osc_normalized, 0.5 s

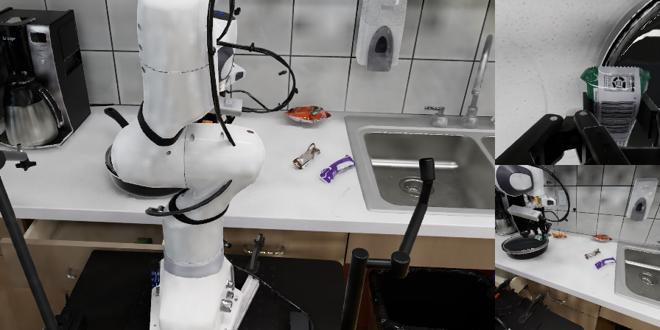R 430 38 325, 14 15 -98, -10 99 13, 40. Camera -715 -143 950, 85 5 -52, 7 -100 1

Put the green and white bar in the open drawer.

[-0.697, 0.403, 0.082, -0.018, 0.401, 0.020, 1.00]
